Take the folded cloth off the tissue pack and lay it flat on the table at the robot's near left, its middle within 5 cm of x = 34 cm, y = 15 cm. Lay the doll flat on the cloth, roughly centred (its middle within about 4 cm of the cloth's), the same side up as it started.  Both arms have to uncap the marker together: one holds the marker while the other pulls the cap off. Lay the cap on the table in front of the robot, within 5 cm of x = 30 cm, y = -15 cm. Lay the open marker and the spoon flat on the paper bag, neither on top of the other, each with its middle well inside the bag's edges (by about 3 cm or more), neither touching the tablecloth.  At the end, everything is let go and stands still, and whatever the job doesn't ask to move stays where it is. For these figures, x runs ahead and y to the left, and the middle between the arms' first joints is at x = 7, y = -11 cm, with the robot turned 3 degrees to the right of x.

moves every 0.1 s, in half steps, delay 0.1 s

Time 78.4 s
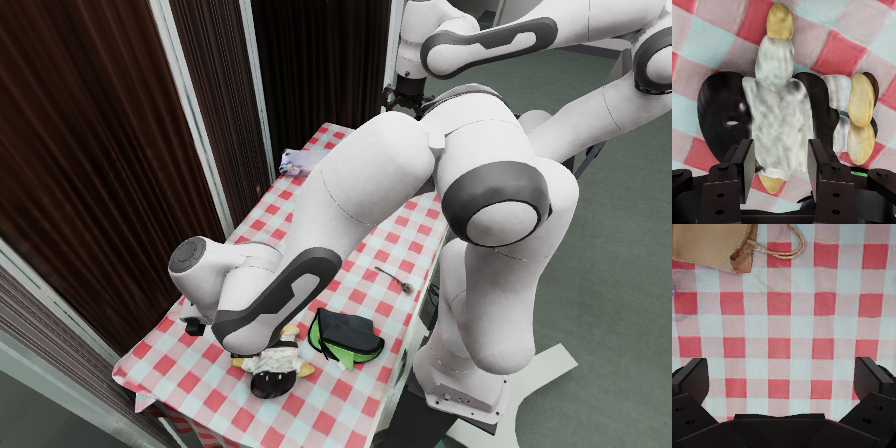C549 R550662483499600501588502453085e656579426 L456706339518598501507498600032e541574334

L489512505495504494500
L489512505495504494500
L489510505497504495500
L491510504
L495506503
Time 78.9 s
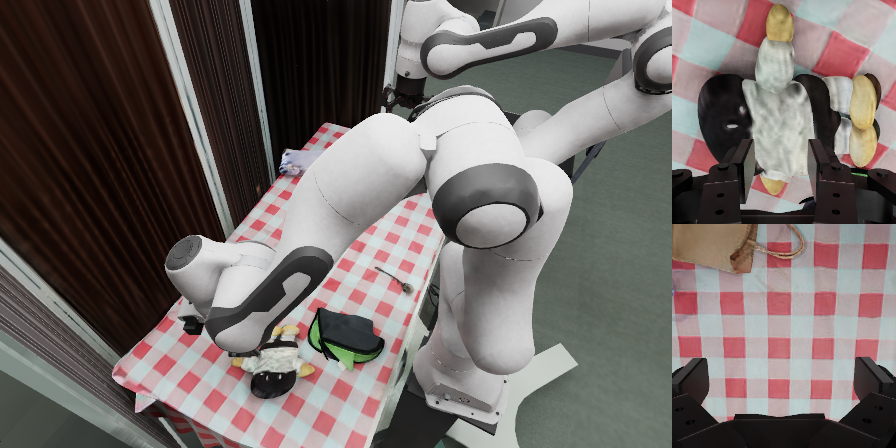C549 R550662483499600501588502453085e656579426 L455708339521598499509500600032e539575334

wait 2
L504494498
L504494498
L504494498
L504494498
L504494498
L504494498
L504494498
L504496498
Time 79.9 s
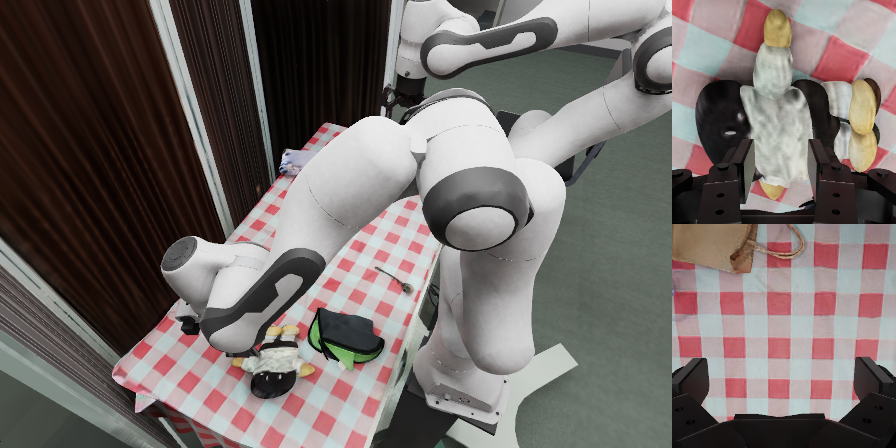C549 R550662483499600501588502453085e656579426 L454708339521598499509500600032e537576334

L504498498
L504500498
L505502497
L506504499
L504504498
L504502498
